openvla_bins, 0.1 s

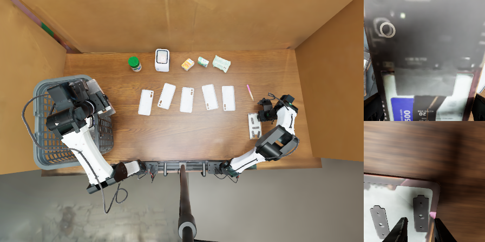R 498 -23 1000, -2 14 99, 99 -12 4, 24. L -365 -86 687, -10 -35 93, 91 -40 -5, 76. Camera 1019, 0 -15 -99

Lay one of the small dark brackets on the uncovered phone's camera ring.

128 128 128 128 128 128 64 138 126 129 128 131 130 186
